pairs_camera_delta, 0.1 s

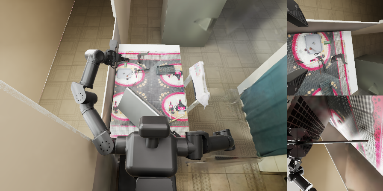R 59 195 1180, -72 -61 32, -56 24 -79, 6. L -185 -286 1210, 10 -12 99, 98 16 -8, 108. Camera 1295, 1 -45 -89

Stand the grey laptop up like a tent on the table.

R: position x=-6 y=+6 z=+0 rotation rx=+2.2 ry=+0.8 rz=-0.9 grip=-6 | L: position x=+0 y=+0 z=+0
